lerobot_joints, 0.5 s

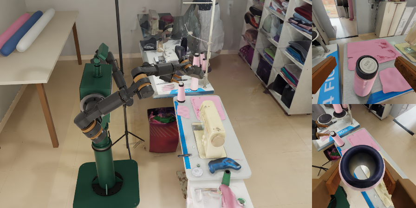R joints 36 93 127 45 -3 43 -40, 642 2 445, 42 57 -70, 81 -59 0, 40. L joints -117 -111 77 -129 -11 85 32, 610 398 203, 89 -29 -34, -31 -95 1, 72. Camera 241 -1540 1310, 8 82 -56, 100 -10 0
{"right_j1.pos": 36.1, "right_j2.pos": 92.9, "right_j3.pos": 126.9, "right_j4.pos": 44.7, "right_j5.pos": -3.1, "right_j6.pos": 43.1, "right_j7.pos": -39.6, "right_grip.pos": 55, "left_j1.pos": -116.9, "left_j2.pos": -111.3, "left_j3.pos": 76.9, "left_j4.pos": -128.9, "left_j5.pos": -11.4, "left_j6.pos": 84.8, "left_j7.pos": 31.9, "left_grip.pos": 100}

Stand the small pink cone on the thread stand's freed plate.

{"right_j1.pos": 35.8, "right_j2.pos": 93.0, "right_j3.pos": 127.3, "right_j4.pos": 44.0, "right_j5.pos": -3.3, "right_j6.pos": 43.9, "right_j7.pos": -39.9, "right_grip.pos": 40, "left_j1.pos": -118.3, "left_j2.pos": -111.1, "left_j3.pos": 77.5, "left_j4.pos": -126.7, "left_j5.pos": -13.5, "left_j6.pos": 85.0, "left_j7.pos": 32.9, "left_grip.pos": 100}
